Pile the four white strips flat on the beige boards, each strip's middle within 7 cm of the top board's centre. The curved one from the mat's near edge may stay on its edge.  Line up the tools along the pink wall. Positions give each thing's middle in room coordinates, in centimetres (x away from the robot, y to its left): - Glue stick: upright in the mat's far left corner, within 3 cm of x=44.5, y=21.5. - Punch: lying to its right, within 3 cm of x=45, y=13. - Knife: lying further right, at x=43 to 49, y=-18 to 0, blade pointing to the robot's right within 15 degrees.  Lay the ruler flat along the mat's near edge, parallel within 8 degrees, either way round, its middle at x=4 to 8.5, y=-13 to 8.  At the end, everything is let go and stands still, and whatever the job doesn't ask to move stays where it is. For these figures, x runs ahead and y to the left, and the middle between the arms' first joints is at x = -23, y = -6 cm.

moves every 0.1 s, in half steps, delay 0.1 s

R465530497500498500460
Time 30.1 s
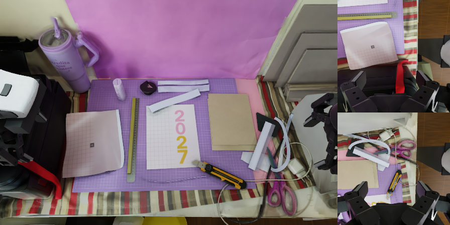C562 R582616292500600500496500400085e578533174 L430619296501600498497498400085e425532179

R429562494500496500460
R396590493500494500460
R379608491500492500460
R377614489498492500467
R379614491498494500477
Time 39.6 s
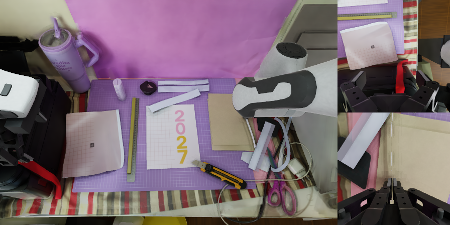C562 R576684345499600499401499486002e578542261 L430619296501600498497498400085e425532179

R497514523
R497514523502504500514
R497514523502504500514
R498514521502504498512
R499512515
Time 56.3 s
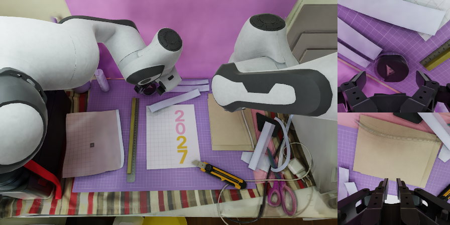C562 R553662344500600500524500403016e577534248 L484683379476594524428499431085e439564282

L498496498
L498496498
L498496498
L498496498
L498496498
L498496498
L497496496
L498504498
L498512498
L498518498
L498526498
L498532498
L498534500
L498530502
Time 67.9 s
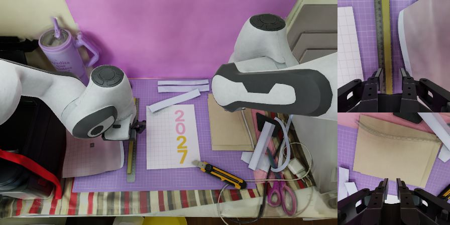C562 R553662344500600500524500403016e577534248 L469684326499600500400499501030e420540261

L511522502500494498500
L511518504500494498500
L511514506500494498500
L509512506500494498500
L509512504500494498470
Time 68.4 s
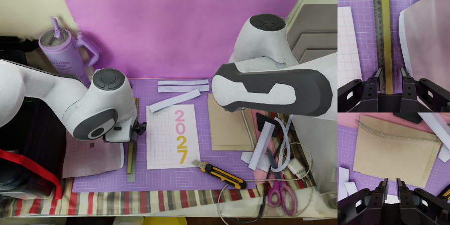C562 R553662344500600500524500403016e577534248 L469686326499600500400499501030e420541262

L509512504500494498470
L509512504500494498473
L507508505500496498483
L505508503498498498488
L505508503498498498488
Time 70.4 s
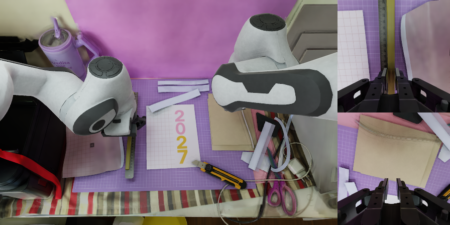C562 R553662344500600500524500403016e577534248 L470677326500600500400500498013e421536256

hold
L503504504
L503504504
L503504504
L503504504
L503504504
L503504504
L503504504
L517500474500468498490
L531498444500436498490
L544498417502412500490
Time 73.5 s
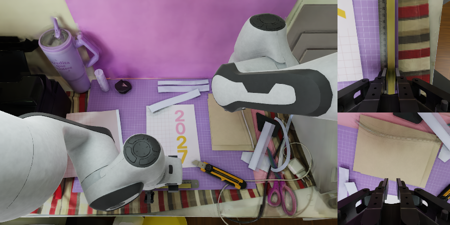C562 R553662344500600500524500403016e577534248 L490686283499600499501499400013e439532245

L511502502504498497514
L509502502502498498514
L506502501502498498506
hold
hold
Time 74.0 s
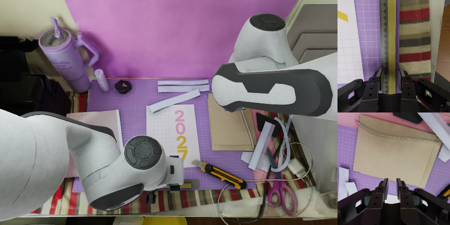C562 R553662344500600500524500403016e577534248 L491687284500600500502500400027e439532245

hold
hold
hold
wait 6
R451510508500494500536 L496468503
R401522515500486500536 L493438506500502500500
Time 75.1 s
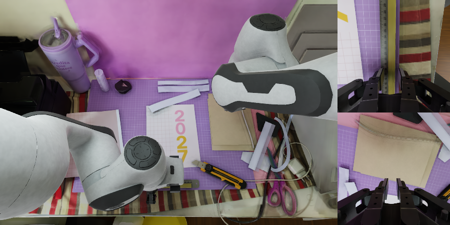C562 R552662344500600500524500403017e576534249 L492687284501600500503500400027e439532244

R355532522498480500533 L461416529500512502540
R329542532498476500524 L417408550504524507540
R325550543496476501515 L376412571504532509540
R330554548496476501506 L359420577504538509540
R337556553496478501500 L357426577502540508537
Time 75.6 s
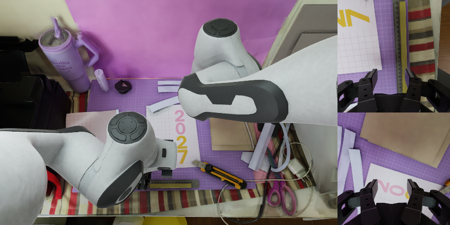C562 R527665344500600502537502407052e570538254 L486674293503600500494500400053e439527231

R339556552494478499500 L361430576499540506527
R341556550494478499500 L371430574496540503518
R343556550494478499500 L379430577494540501509
R375566545494484499500 L386430579494540499500
R406576540493488497500 L388430579494542499500
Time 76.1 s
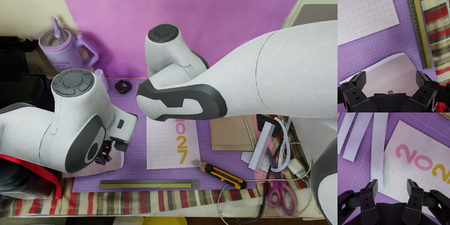C562 R497673349499600503551503414052e560549266 L460662310500600502471502404085e436525222

R448562535493494497500 L386430581494542499500
R476544532495498497500 L386432581494542501500
R492522528 L421452553494532501500
R497508523 L461474527492522500500
R498504519 L493494504491514498500
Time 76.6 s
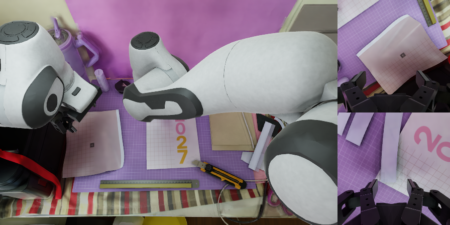C562 R488681352499600501554502416052e554558272 L440649326499600504453503412085e433525223

R497504515 L505502493491510498500
R495506513 L506504491492508500500
R494506511 L504502491494508499500
R496504509 L505498495494506499500
R497502505 L504498497
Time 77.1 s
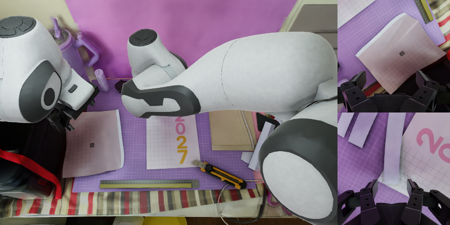C562 R488682353500600500554500416052e554560273 L439650326499600501450501413085e432525224

hold
hold
R502496498
R504496497
R504496497
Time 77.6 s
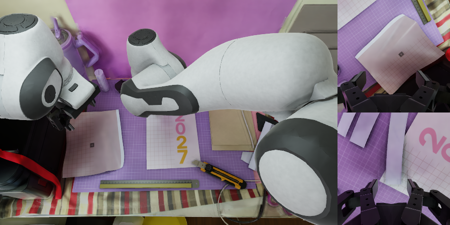C562 R488682354500600500554500416052e553561274 L440649326499600500448499414085e432525225

R504496497
R504496497
R504496497
R504496497
R504504497
R502510498
R501518496
R501524496
R499530494
R499534496500498502500
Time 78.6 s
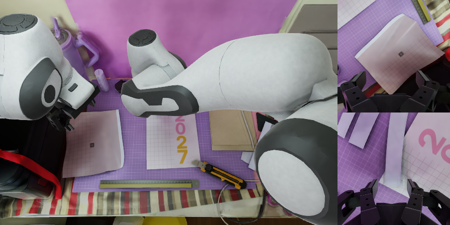C562 R488683354501600500554499416052e553561274 L440649326500600499448499414085e432525225

R497530496
R496526499
R494520501
R493516504
R493514504
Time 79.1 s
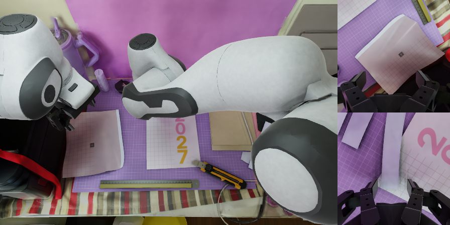C562 R489686353502600499555498416052e553563275 L440649326500600499449499414085e432525225

R491514504
R493514504503498504460
R493514506503498504460
R495512503503498504460
R498508502500500502461
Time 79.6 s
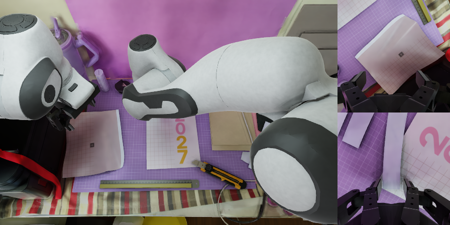C562 R488687353501600500555499416034e553563275 L440649326500600499449499414085e432525225

R500504500500500502470
R500502500500500500472
R500492500500500500472
R498482498500500500472
R500456498
R500428498
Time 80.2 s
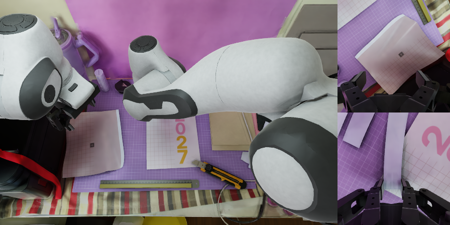C562 R488687354500600500555500417028e553563275 L440649326500600499449499414085e432525225

R499430496
R502442491
R505462483494500499490
R506478478492500500490
R504486481492502500490
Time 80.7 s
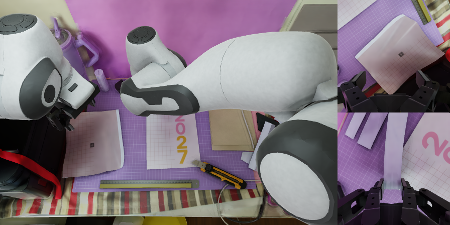C562 R488680355500600503556502417028e553560273 L440649326500600499449499414085e432525225

R503492487
R503494493
hold
hold
hold
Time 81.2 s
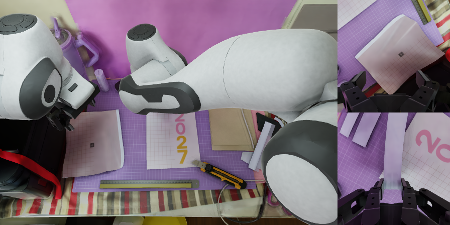C562 R488678353500600499555499416028e554558272 L440649326500600499449499414085e432525225

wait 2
R540494485500484500490
R580488471500468500490
R616488459502456500490
R635488453504450501490
R640492446505448503490
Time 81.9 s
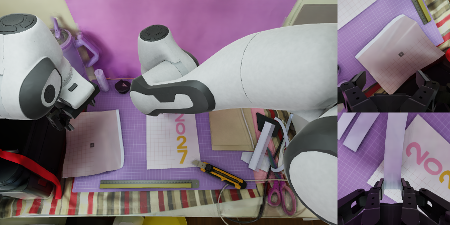C562 R498678350501600497567497426028e560554270 L440649326500600500449499414085e432525225

R637496440507446503490
R634496439507446503490
R632496439506446501490
R630496440506444501490
R629496442506444501490
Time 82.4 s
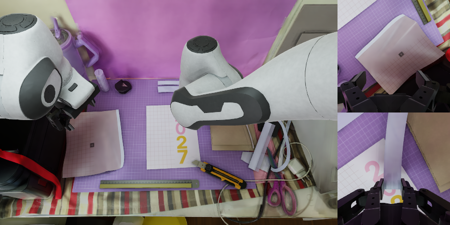C562 R522678341500600497586498450028e571544263 L440649326500600500449499414085e432525225

R627496445507444503490
R628496446507446503490
R626496447507446503490
R624496447507446503490
R618500450507448503490
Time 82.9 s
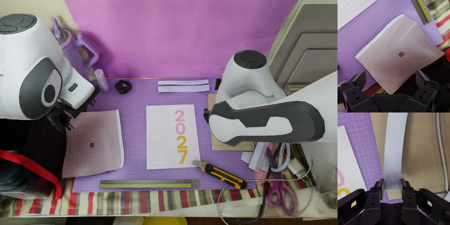C562 R551678330501600497599499486028e581536253 L440649326500600500449499414085e432525225

R614502451507450503490
R583518466507462503490
R551532479507474503490
R517532492507486503490
R501530504506490501490
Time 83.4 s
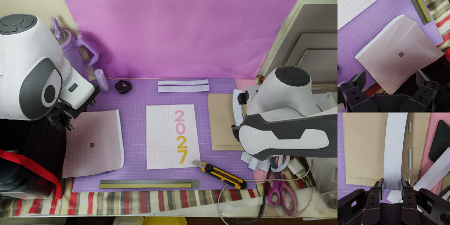C562 R570680321500600497599500511028e585533246 L440649326500600499449499414085e432525225

R494528511506494501490
R495530515506496501490
R495526515506498501490
R493522516
R493518516
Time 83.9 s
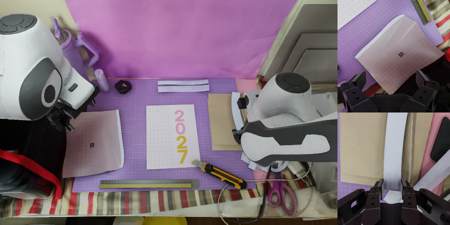C562 R571683320501600498599500515028e586534248 L440649326500600499449499414085e432525225

R491514516
R491514516504502501514
R493514516504502501511
R493512514504500501511
R496510511
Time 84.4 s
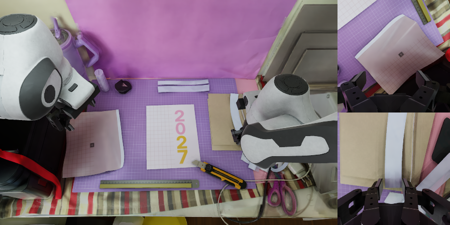C562 R570684321500600499599500514037e587534249 L440649326500600499449499414085e432525225

R498506511
R500500508
R500498508
R501496504
hold
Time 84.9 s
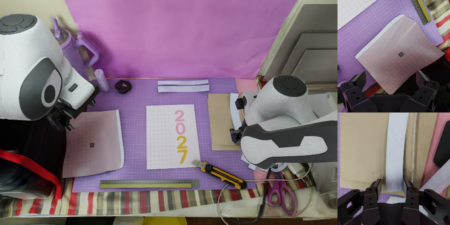C562 R570685322500600500599500514039e587535250 L440649326500600499449499414085e432525225

hold
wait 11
R498470500498502500500
R495442503
R467438525500522502511
R441442549502538502511
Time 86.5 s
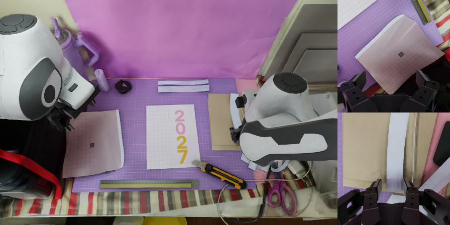C562 R569682322500600499599500513040e586534249 L440649326500600499449499414085e432525225

R411462570501556504509
R385484584499568506500
R372500592500576508500
R370514599498580509500
R372522603498580509500
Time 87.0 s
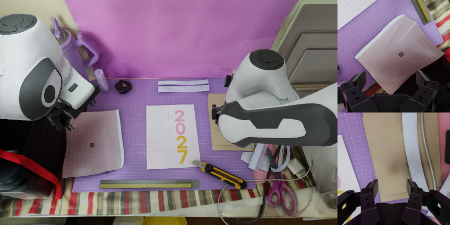C562 R552674334499600503597501478050e581535250 L440649326500600499449499414085e432525225

R378526608498580509500
R378526612500580508500
R378524612500580508500
R377522614501580506500
R375522614501580506500
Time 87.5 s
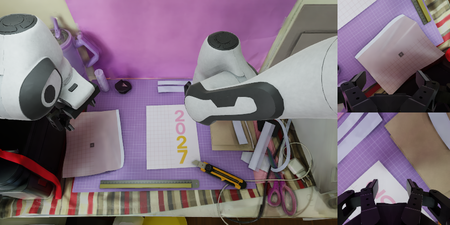C562 R529676350497600505575506434050e573544263 L440649326500600499449499414085e432525225

R373520615501580506500
R371520615503582505500
R375522614503578505500
R378526612503576504500
R403540594503560504500
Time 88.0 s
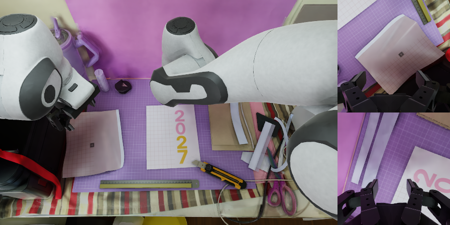C562 R507677367498600509535509407050e560556272 L440649326500600500449499414085e432525225

R425554579503546504500
R455548557501528504500
R476534542501518504500
R486516532501510504500
R489502525501508504500
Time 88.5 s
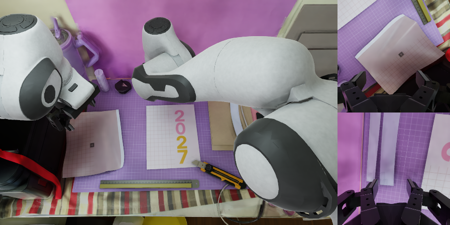C562 R497684375500600510515510402050e551569278 L440649326500600500449499414085e432525225

R488496521501506504500
R487496517501506504500
R490498512
R493502508
R496504503
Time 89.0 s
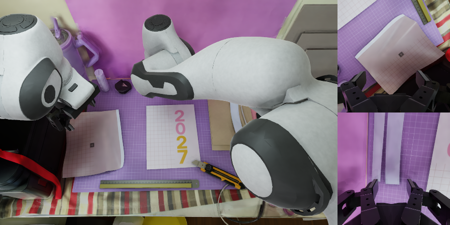C562 R496683378499599510512510401050e550570278 L440649326500600500449499414085e432525225

R498504502
hold
hold
hold
hold
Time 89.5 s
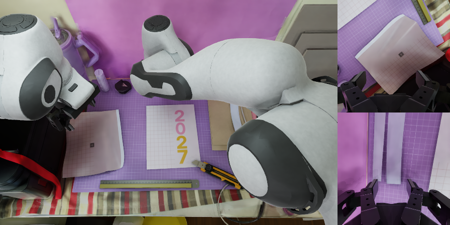C562 R495684378499599510511511401050e550572279 L440649326500600500449499414085e432525225

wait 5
R502506498
R504514497
R504522499
R504528499
R502526500
R500522502
R497514505
R497510507
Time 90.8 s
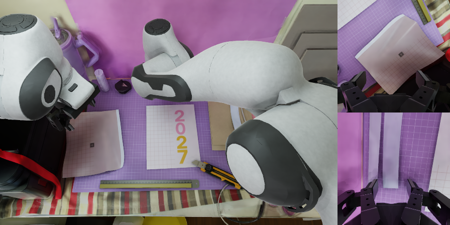C562 R496688377500600509511509401050e550573279 L440649326500600500449499414085e432525225

R496506509
R496506509
R496506509
R496506509
R496506509
R497504507
R499502504
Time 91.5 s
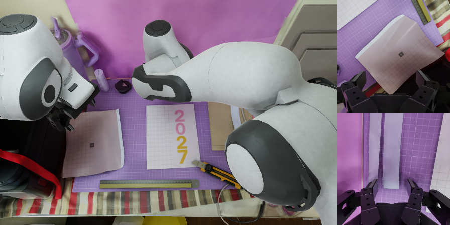C562 R496688378499600510511510401050e549573279 L440649326500600500449499414085e432525225

hold
hold
hold
R502500500500498500460
R502500500500498500460
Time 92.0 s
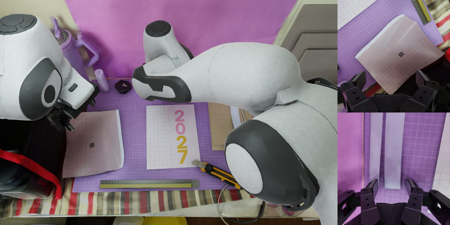C562 R496689378499599510511511401049e549574280 L440649326500600500449499414085e432525225

R502500500500498500460
R504500499500498500462
R504502499500498498472
R504502499500498498474
R502492500500498500474
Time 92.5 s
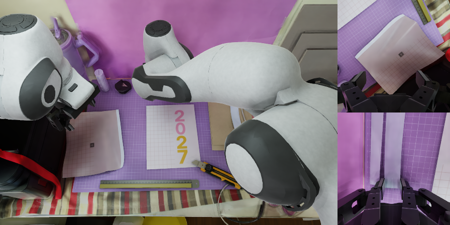C562 R495688378499599511511511401026e549573280 L440649326500600500449499414085e432525225

R502482498500498500474
R500454492
R500428482
R502432481
R505448474
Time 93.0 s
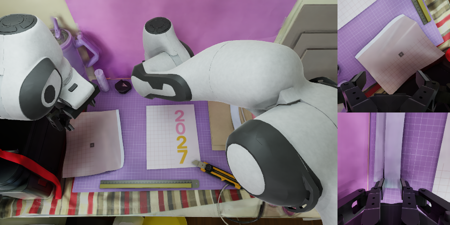C562 R495685380498599512512513401026e550572279 L440649326500600500449500414085e432525225

R508470468493500497490
R509486465491500498490
R508492468491500498490
R506490470493500497490
R505488474
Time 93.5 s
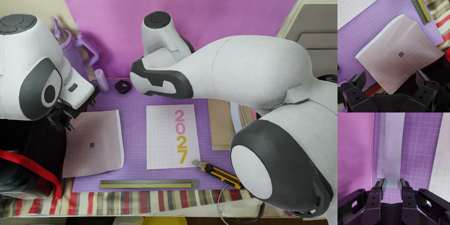C562 R495681379498599512512512401026e550569278 L440649326500600500449500414085e432525225

R505486483
R504490489
R503496495
hold
R500504502
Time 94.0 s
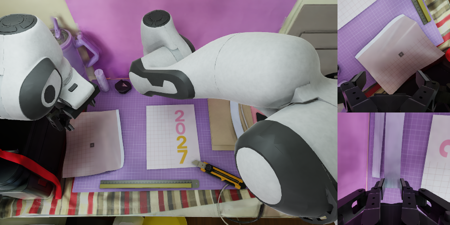C562 R496679376499599511513511401026e550566276 L440649326500600500449500414085e432525225

R499506504
R497504505
R495502505
R495502505
R495502505
R497504505
R497504507
R497502507
R532494477500478500490
R567486447500454500490
R601486417500432500490
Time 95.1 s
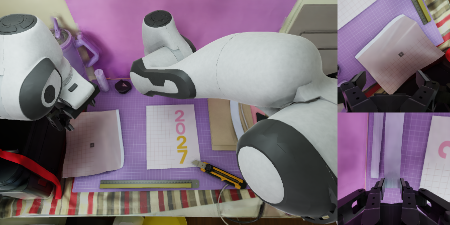C562 R497679375498600509517510402026e552565276 L440649326500600500449500414085e432525225

R625482396502422500490
R634480382504416499490
R636480371504414497490
R633482366505412497490
R631486366505412497490
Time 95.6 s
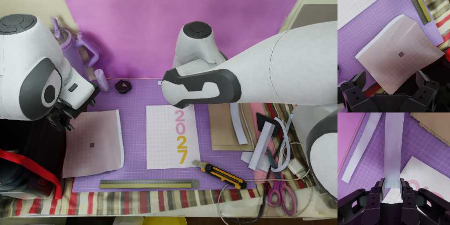C562 R517679361492599506558510419026e567552271 L440649326500600500449500414085e432525225

R629488366505412497490
R628490369505414497490
R626490369505414497490
R626492371505414497490
R622494372505416497490
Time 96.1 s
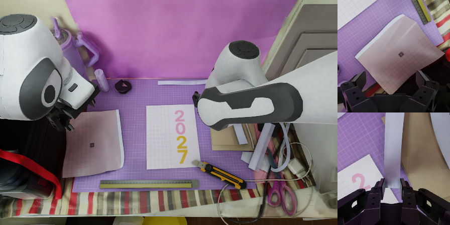C562 R539678342489599502591511461026e581541260 L440649326500600500449500414085e432525225

R621498374505418497490
R595520396504434497490
R571542420504452497490
R537544445504470497490
R515540464504480497490
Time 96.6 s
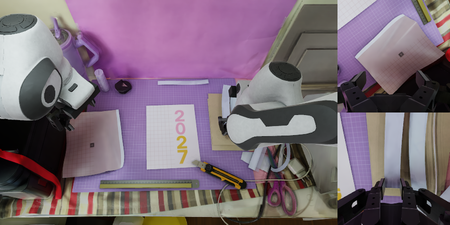C562 R557681326489599499599511500026e587535251 L440649326500600500449500414085e432525225

R508534478504488497490
R505532485502490498490
R505526487502492498490
R505522487502494498490
R504516489502494498490
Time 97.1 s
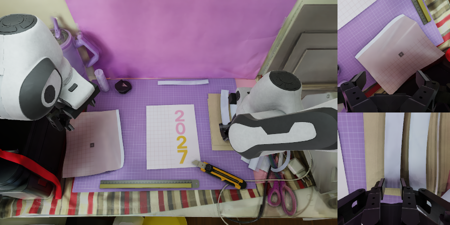C562 R558684324489599499599511504026e588536252 L440649326500600500449500414085e432525225

R504514489502494498490
R504514491502494498514
R504514491502494498511
R504512489502496498511
R502510491
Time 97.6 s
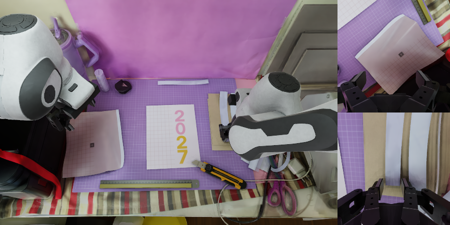C562 R558685323489599499599511506035e588537253 L440649326500600500449500414085e432525225

R503504493
hold
hold
hold
hold
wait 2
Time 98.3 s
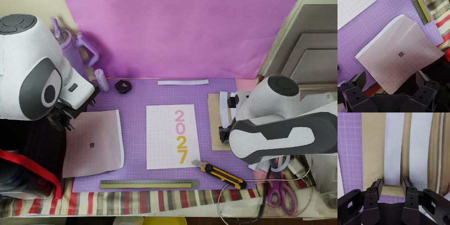C562 R559687322490599499599510507037e588537253 L440649326500600500449500414085e432525225

hold
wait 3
R501468504500502500500
R502440508500504502500
R478436541500530508500
R458446570499552515500
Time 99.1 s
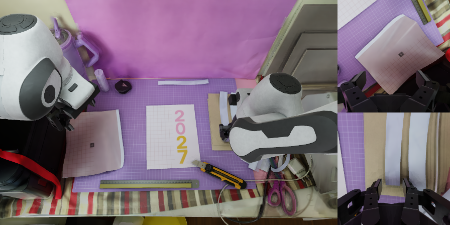C562 R558684324489599501599511505037e588536252 L440649326500600500449500414085e432525225

R434468602498574521463
R414488624500586527463
R400506638502592530466
R396520649505596532476
R397528653509598531485
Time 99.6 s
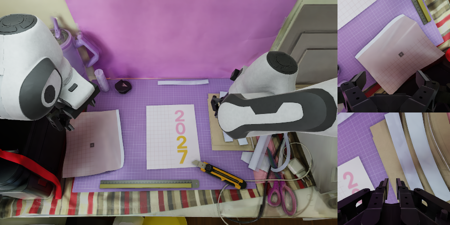C562 R548675343482597514588522458010e583537254 L440649326500600500449500414085e432525225

R400530654512598530495
R402528658516598525500
R403526660519598523500
R405526659520596516500
R407526659523592513499
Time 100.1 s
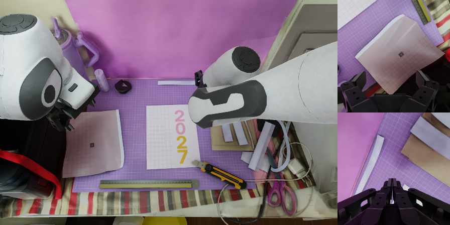C562 R533676366482592534548538421001e571546266 L440649326500600500449500414085e432525225

R425542638520572508499
R443558618517554505499
R471556586511532502499
R495546562506518501499
R505530544504510501499
